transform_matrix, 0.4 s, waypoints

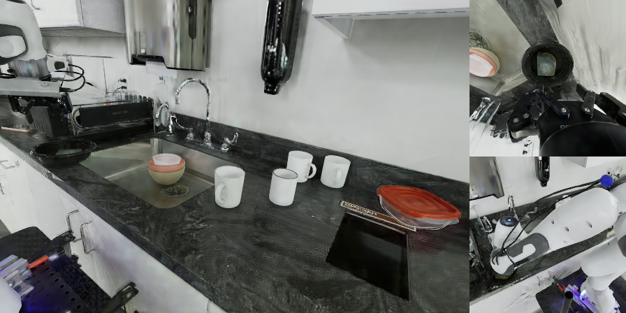R 314 437 281, 18 31 -93, -83 56 2, 81. Camera 14 -457 493, 80 48 -36, 54 -84 8
matrix: -0.533 -0.827 0.180 0.314 -0.768 0.562 0.306 0.437 -0.354 0.025 -0.935 0.281; gripper: 0.081

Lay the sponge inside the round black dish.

matrix: -0.553 -0.808 0.203 0.312 -0.759 0.589 0.278 0.426 -0.344 0.000 -0.939 0.280
